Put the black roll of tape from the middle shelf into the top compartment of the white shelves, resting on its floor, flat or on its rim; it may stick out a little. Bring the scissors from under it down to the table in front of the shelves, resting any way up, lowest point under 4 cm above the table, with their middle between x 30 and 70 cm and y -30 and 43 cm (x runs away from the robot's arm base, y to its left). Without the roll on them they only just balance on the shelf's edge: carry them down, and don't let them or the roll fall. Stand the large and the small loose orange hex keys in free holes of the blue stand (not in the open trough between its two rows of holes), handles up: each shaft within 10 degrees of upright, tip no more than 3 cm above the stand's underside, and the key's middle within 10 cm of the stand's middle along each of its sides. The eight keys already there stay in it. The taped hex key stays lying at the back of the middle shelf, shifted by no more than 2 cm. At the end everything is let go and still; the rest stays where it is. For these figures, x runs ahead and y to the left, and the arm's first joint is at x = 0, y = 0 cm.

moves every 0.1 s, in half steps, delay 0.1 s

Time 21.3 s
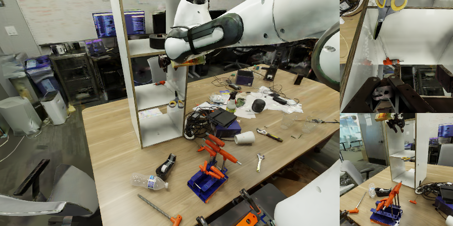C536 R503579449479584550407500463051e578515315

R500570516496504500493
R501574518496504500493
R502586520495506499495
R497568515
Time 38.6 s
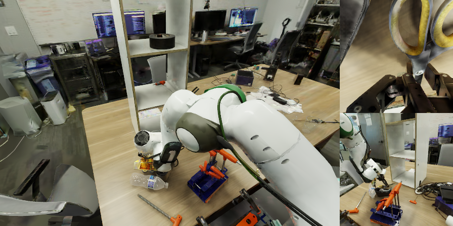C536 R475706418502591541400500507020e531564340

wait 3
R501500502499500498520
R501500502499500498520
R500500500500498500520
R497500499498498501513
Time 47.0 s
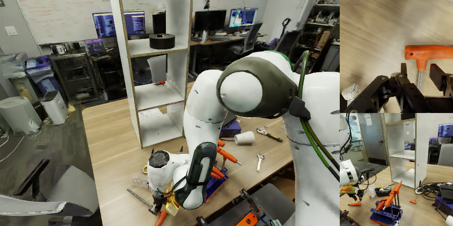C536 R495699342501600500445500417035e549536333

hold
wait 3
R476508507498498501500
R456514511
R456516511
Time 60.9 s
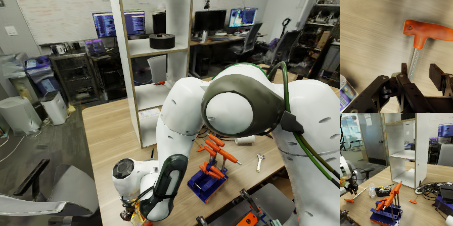C536 R470697336503600505434506425034e538540326

R495492512516448484500
R489492513517448486500
R483492514517448486500
R482490517517448486500
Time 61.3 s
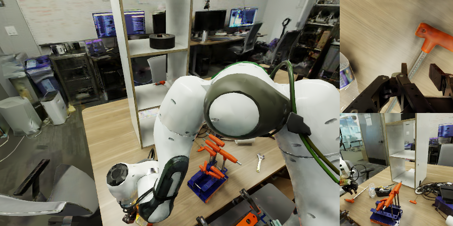C536 R471695336509599513456515411034e537539324

R480490518517448486500
R481490520520448486500
R481490520520448486500
R481490520520448486500
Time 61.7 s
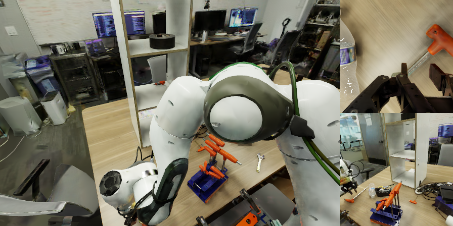C536 R471694337511597522482524405034e536539322

R481488523518448487500
R479488524518448487500
R480488525518448487500
R479488524520448486500
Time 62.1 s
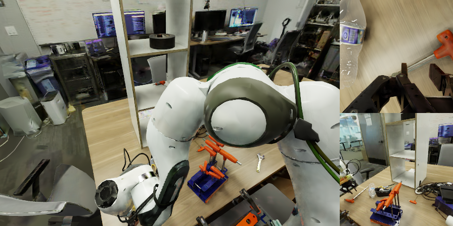C536 R470692338511594531509530405034e535539319

R481488523521446488500
R480488521521446488500
R480488521518448487495
R483486519518448487495
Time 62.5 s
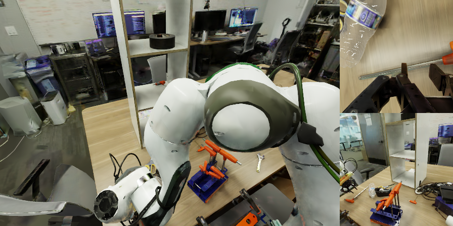C536 R469691340507591542538536415032e535538317

R485486518518448487500
R487484517518448487500
R488484516518448487500
R487484514518448487500
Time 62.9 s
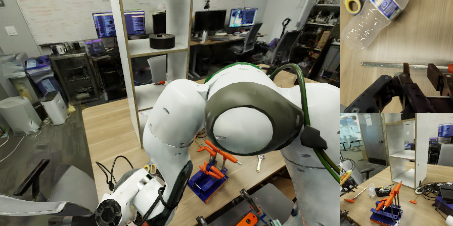C536 R467690342502587549561538430028e534538316

R487484514518446487500
R486484512518446487500
R486484512518448487500
R486484512516448488500
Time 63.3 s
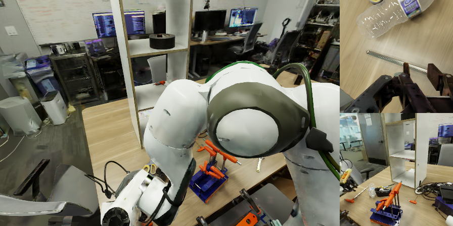C536 R467688343495584554577537449028e535537314

R485484511516448488500
R485484511516446488500
R485484506515446489500
R484484504514446488500
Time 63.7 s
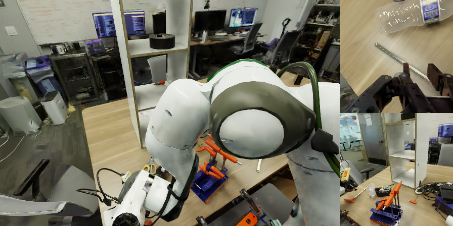C536 R466686345485579559591534477028e535535313

R483486503512448489500
R483486503512448489500
R485486502511446487500
R487488501511446487500
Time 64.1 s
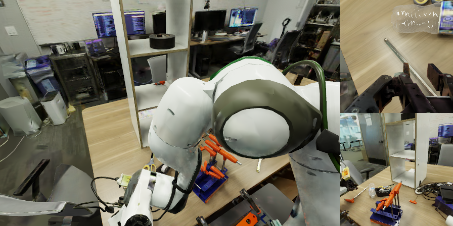C536 R465685346477577560596529500028e536534313

R487488501511446487500
R486486499511446487500
R486488499511446487500
R486490499511448487500
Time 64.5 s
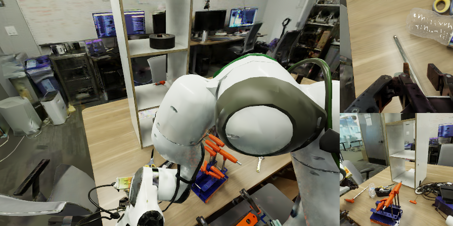C536 R464683347467575558594521527028e537533313

R487502501509448488496
R489514501508448486500
R492534502505460488500
R494548501502472492500
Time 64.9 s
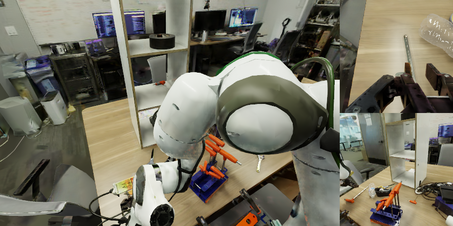C536 R463683348457573553585512551024e538533313

R493558499501482493500
R489562497499488494500
R484556500498490497500
R480544502499492498500
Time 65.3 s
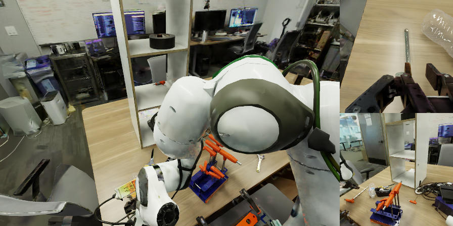C536 R464688347456574551581508558024e536535315

R479538503
R480536505
R480538505
R481540504
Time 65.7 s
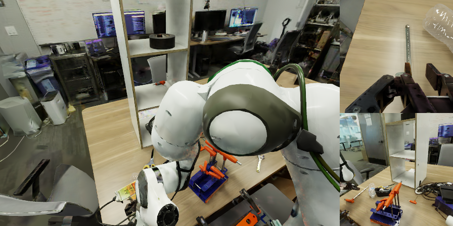C536 R464691347456574550580507560024e534538316

R480540502
R480536502
R480530502
R479524500
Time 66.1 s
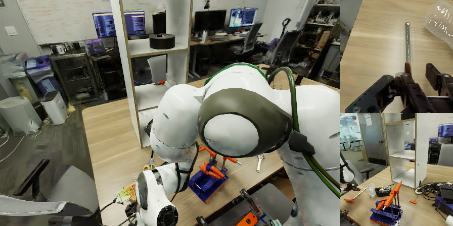C536 R464693348456574550580506560024e533539317

R481520499
R481520499
R481520499
R484518500
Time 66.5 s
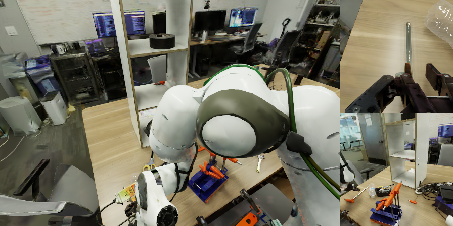C536 R463694348455574550579506561024e532540317

R490516499
R495510499
R497504499
R499498498
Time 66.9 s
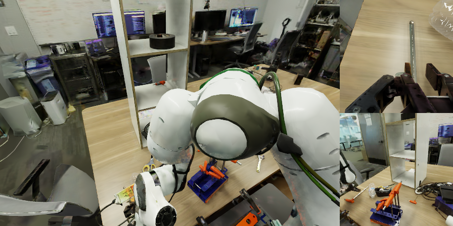C536 R462697348455574549579508561024e531542318

R502494499
R502494499
R503494498
R503494498
R503494498
R504494500
R504494500
R504494500
R504494500
R503494498
R503496498
R503496498
hold
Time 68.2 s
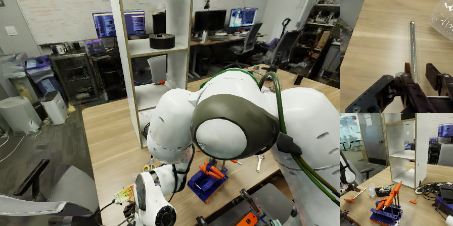C536 R462696348454574549579508561024e531542318

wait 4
R498506504
R494512506
R493518508500502500500
R493518508
R492522509
R488528511
R486534512
R485538513500502500500
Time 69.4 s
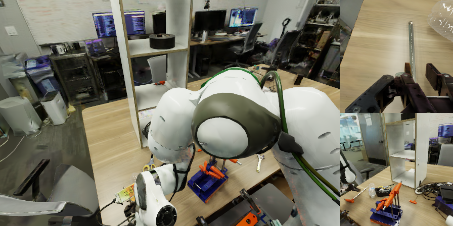C536 R462696348455574549579508561024e531542318

R485540513
R484542512
R485542511
R484542509501502502500
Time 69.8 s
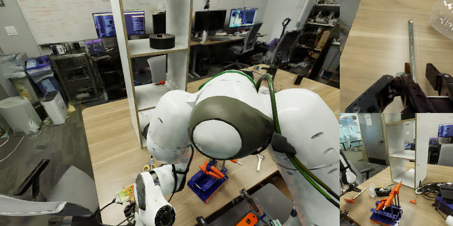C536 R462698349455575549580508560024e530544319

R486540508
R486540508
R486540508
R486540508
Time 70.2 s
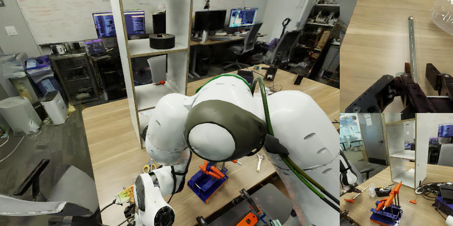C536 R461701349456575549580508560024e529546320

R485538506
R485538506
R485536506
R485536506
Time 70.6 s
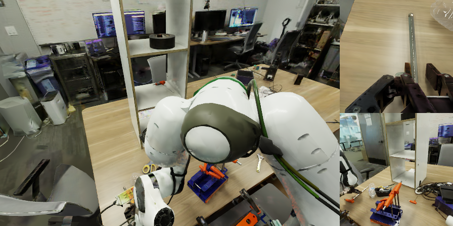C536 R461704349456575549580508560024e528548321

R485536506
R485536506
R487536505
R487536505
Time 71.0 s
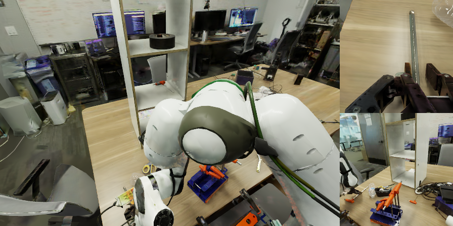C536 R461705349456575549580508560024e527550321

R487532505
R488528507
R488526507
R488524507
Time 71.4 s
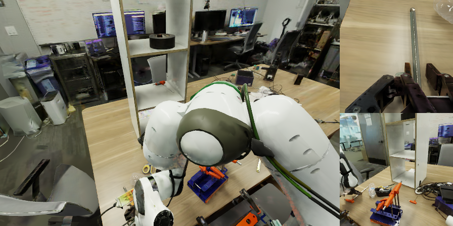C536 R461707349456575549580508560024e526551321

R488522507
R490522506
R493522504
R500500500
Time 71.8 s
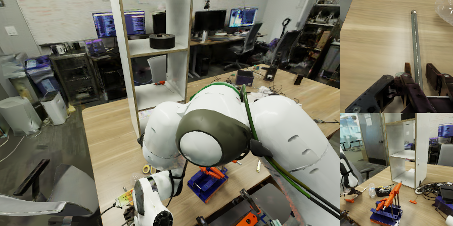C536 R460707349455574550580508560024e526552321

hold
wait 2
R500500500500500500475
R500500500500500500475
R500500500500500500478
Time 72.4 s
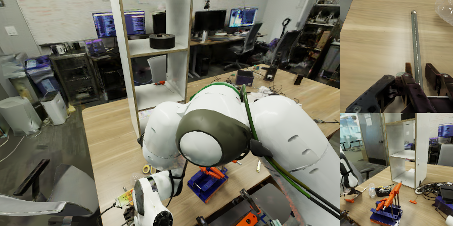C536 R460707349455574550580508560013e526552321

R500500500500500500487
R500500500500500500490
R500500500500500500490
R500500500500500500490
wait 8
R501480502
R503460501
R504422502
R504384502
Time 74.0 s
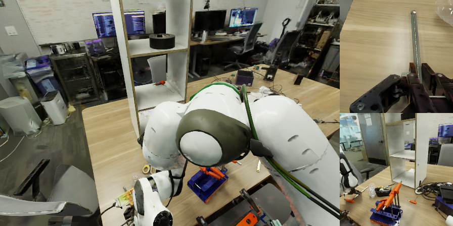C536 R459706350455574550580509560010e527550321

R507348501
R512324500
R516360500
R521372500
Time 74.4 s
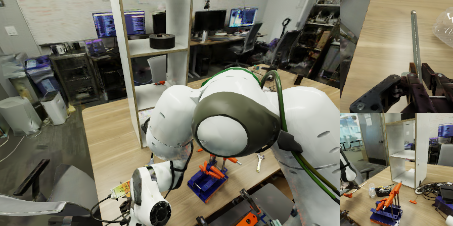C536 R457688350454574549580511559010e534539318

R525384500
R523416501
R519438501
R516460500
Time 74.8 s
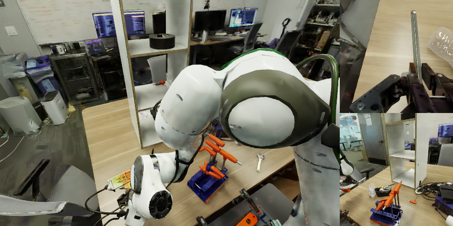C536 R458677350454574550580510559010e540532315

R516474500
R513480499
R510480501
R507478501
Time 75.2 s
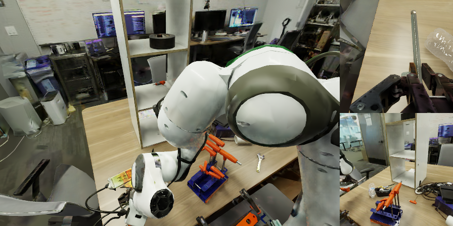C536 R459676350455574550580509559010e542530314

R504480500
R501488497
R501496497
hold
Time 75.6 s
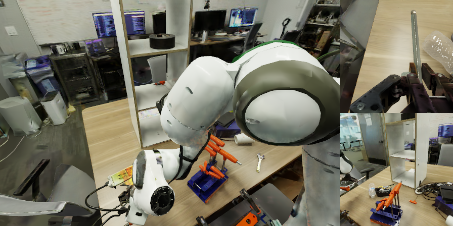C536 R460673350455574550580509560010e544528313

R500506500
R498506501
R497504502
R497504502
R497504502
R497504502
R497504502
R497504502
R497504502
R497504502
R497504502
R497504502
R497504502
R497502502
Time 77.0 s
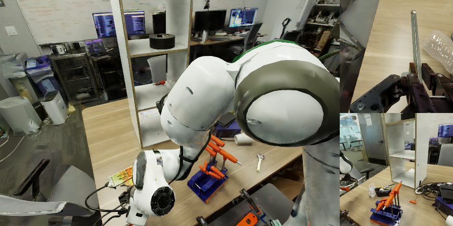C536 R460673350455574550580508560010e544528312

hold
hold
hold
hold
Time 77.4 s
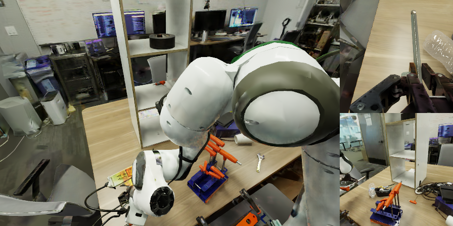C536 R460673350455574550580509560010e543528312

hold
R502478499
R500456500
R502418499
R503382498
R507354496
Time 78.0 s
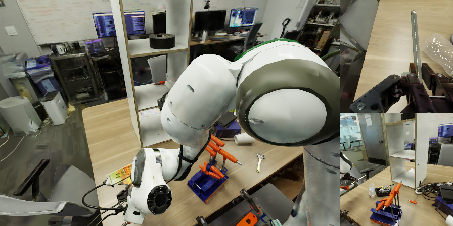C536 R459670351456574550581508559010e546527311

R514338492
R523334487
R528338484
R530342483
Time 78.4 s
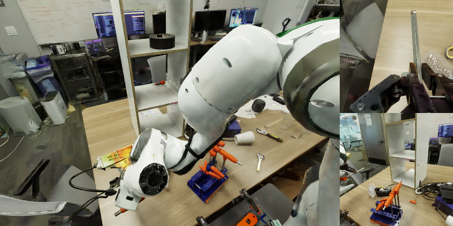C536 R456649352456574550581509558010e557519306

R530346483
R530358483
R531370485
R531412485
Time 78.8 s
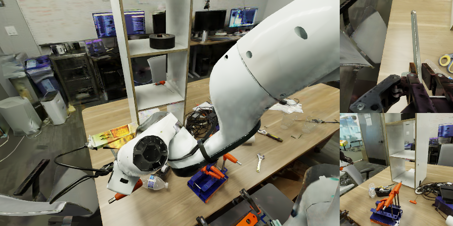C536 R456624352456574550581509558010e572513298

R528452484
R527484487
R524498489
R517500490
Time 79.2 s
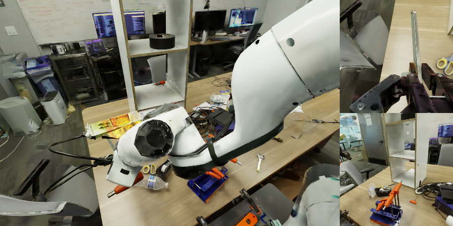C536 R458619351455574550580509559010e579511295

R514496492
R512494493
R509492495
R506494499
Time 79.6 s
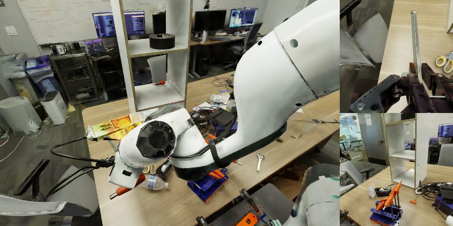C536 R459619350455574550580509560010e580511294

R504496500
hold
hold
hold
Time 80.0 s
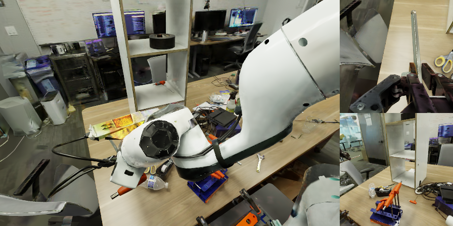C536 R460618350455574550580509560010e581511294

R496502500
R496502500
R496502500
R497502502
R497502502
R497502502
R497502502
R497502502
R497502502
R497502502
R497502502
R497502502
R500502512502502499490e495500503
R509502541502510496490e491502505
R529504587504522491490e485502511
R554508639504534486490e480504518
R585514682504546479490e474506527
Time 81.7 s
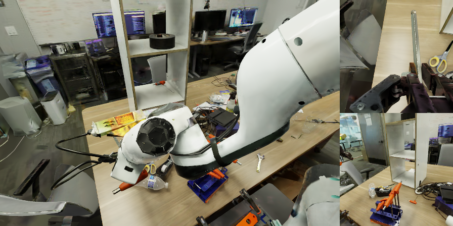C536 R463619356460575553584506554010e580511295

R621522712500556472490e468508537
R660530724495564466490e465510548
R699540720485572462490e466514558
R645532650488550475490e473512545
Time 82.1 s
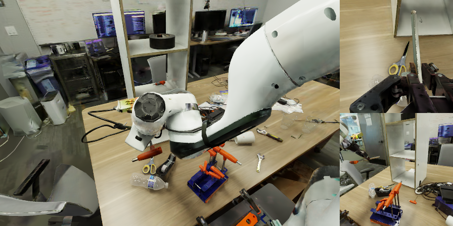C536 R484622388490579561596492526010e577512299

R668538632480552472490e478514554
R705546613469560469490e486516563
R756556602453572467490e494520579
R694542574464554477490e500518564
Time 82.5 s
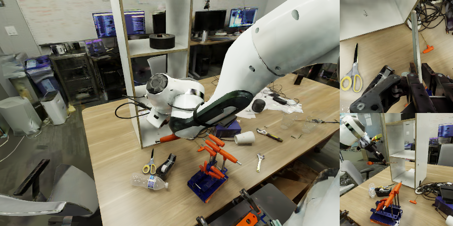C536 R514628409521585549598478497010e575513307

R710548549453558483490e511520576
R718552514438562489490e523524584
R726554480425566497490e538530591
R710548456417566513490e555534596
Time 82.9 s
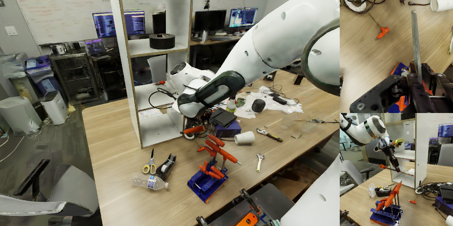C536 R550635415540591514590465473010e577516317

R677538436416562527490e569536592
R635522425420558541490e581538585
R595504425427552553490e588538574
R563484432434546563490e592538560
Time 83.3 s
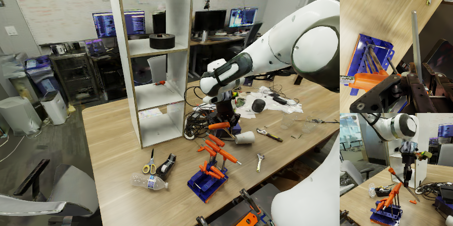C536 R580641405523590462583462459010e587520329

R539468448446540567490e594538548
R527456462458534568490e590536536
R516450475467528563490e584532526
R511448482476522555490e573528518
